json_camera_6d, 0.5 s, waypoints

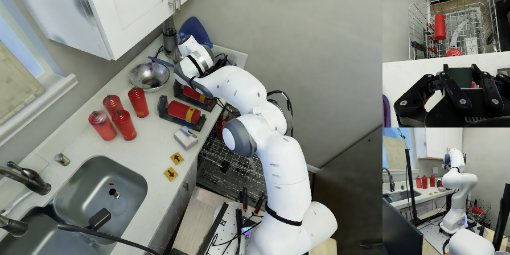R 134 -190 1043, 48 53 70, -49 82 -29, 46. Camera 878, 0 -56 -83
{"arm": {"position": [0.134, -0.190, 1.043], "rotation": [0.728, 0.211, -0.653, -0.494, 0.822, -0.285], "gripper": 0.046}}

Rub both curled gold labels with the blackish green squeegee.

{"arm": {"position": [0.123, -0.165, 1.038], "rotation": [0.744, 0.218, -0.631, -0.495, 0.815, -0.302], "gripper": 0.030}}
